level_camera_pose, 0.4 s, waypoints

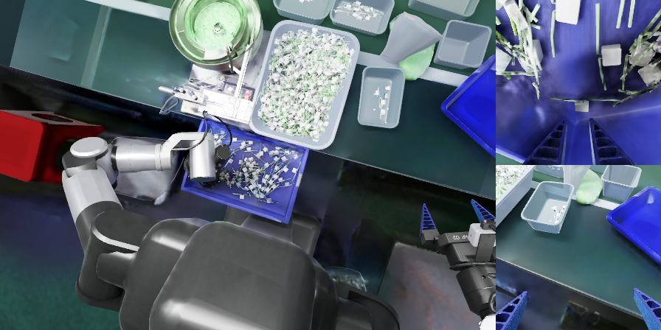R 366 788 -102, -9 60 80, 99 -2 13, 103. L -321 1024 -59, -28 93 -24, 71 4 -70, 24. Camera 1000, -15 99 -1, 99 15 0
R591697224491560580599498513103 L420756235472593476571504430024

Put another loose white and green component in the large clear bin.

L420760235472593476571503430023
